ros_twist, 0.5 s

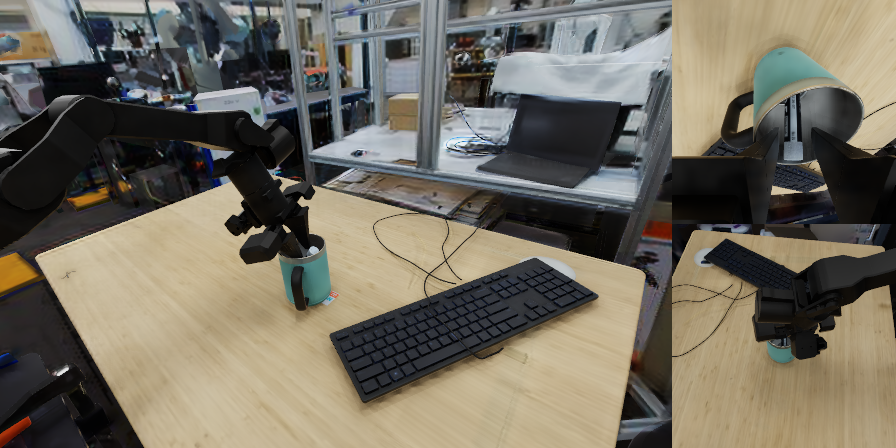R 553 43 111, 28 -25 -93, 92 33 19, 29. Camera 212 -351 430, 66 59 -47, 63 -77 -9

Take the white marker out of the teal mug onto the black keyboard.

twist: {linear: {x: 0.005, y: -0.005, z: -0.015}, angular: {x: 0.00, y: 0.00, z: 0.00}}
gripper: {position: 0.029}
